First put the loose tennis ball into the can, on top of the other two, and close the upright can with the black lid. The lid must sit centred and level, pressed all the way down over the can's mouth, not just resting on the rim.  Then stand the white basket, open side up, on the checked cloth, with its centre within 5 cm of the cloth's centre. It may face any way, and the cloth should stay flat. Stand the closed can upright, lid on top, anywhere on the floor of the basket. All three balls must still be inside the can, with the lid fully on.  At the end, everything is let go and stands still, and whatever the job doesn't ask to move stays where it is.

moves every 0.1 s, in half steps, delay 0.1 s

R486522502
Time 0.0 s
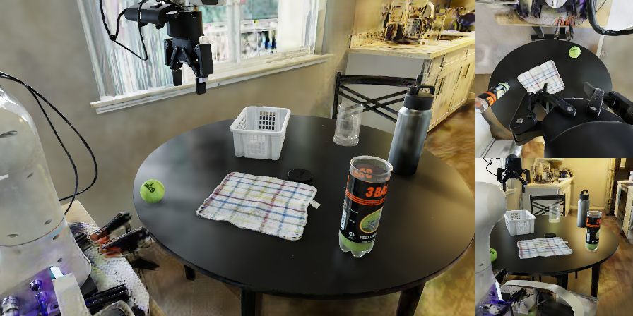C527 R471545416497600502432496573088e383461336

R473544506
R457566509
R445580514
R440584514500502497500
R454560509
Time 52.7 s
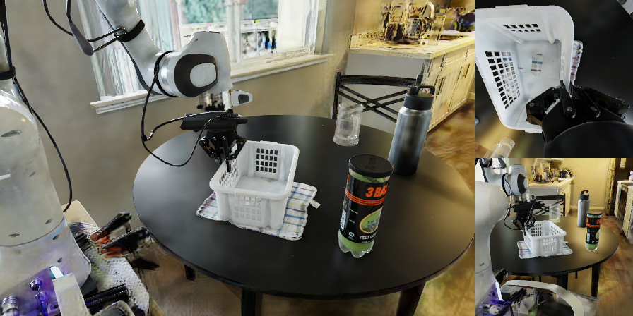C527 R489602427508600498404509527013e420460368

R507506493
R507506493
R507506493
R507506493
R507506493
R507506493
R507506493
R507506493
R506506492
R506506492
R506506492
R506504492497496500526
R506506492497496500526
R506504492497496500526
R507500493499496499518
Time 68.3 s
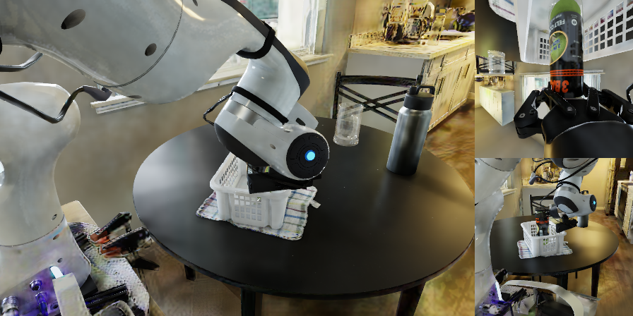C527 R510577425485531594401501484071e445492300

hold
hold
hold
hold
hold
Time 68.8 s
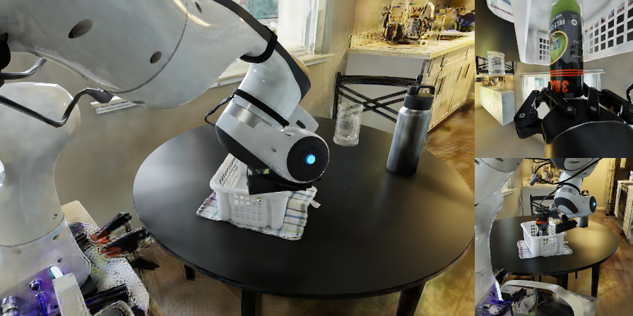C527 R511577425485531594401500485071e445492300

hold
R499500499499500501517
R499500499499500501517
R499500499499500501517
R497500500499500501512
hold
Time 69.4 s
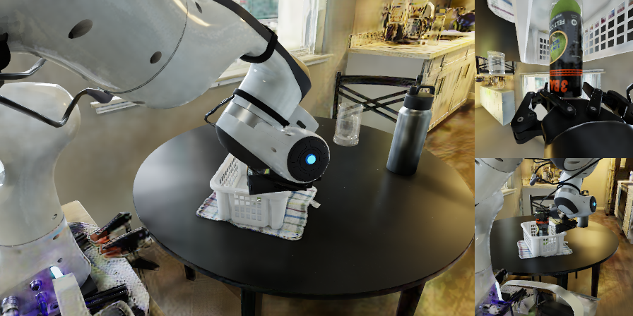C527 R511577425485531594401500485088e445492300

hold
hold
hold
hold
hold
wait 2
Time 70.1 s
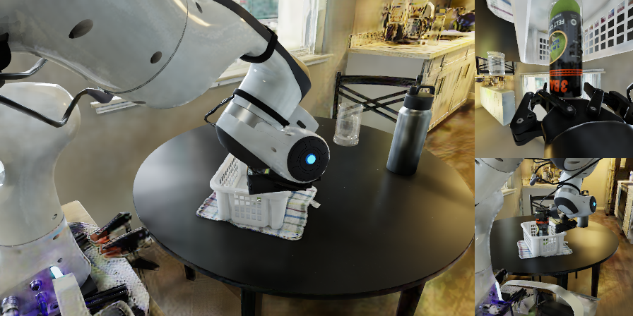C527 R511577425486531594401500485088e443491300

R500494479
R504490459
R507466432
R509446411
R509420417
R505406434
R498414456
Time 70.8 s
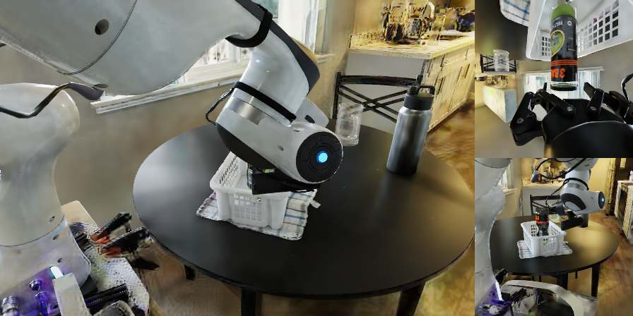C527 R513567414487529595401500486088e437488298

R496432471
R494462481
R494482487
R495494488
R495496488
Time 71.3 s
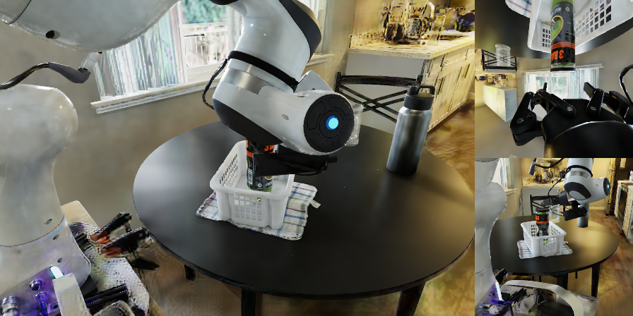C527 R513559412486531594401500486088e430483299

R495496488
R495494488
R498494489
R500496492
R500496497
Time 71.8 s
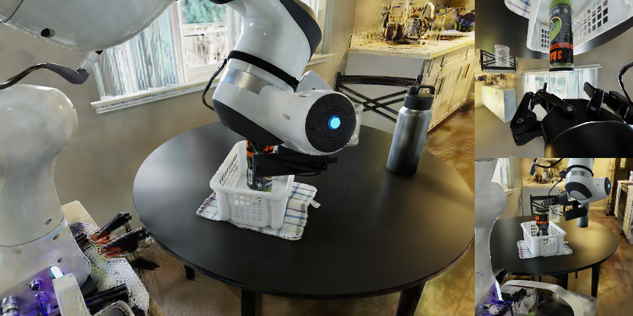C527 R513559410485531594401500485088e429483299

hold
hold
hold
hold
hold
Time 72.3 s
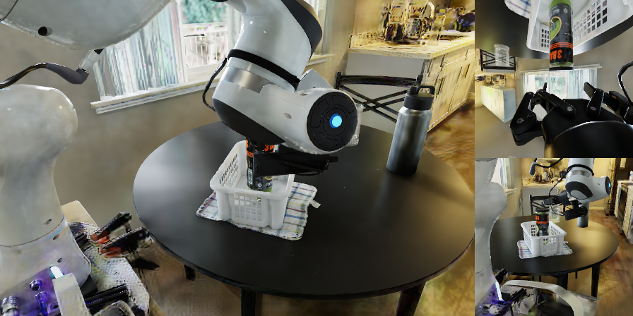C527 R513558411485531594401500484088e429483299

hold
hold
hold
hold
hold
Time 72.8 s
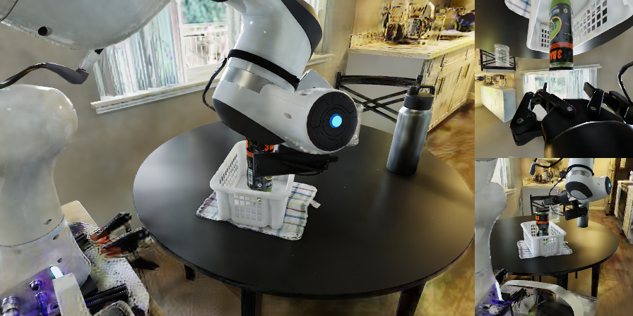C527 R513558411485531594401500484088e429483299

hold
hold
hold
hold
hold
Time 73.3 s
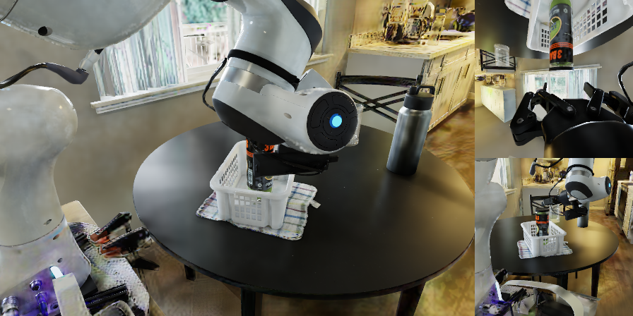C527 R513558411485531594401500484088e429483299

done
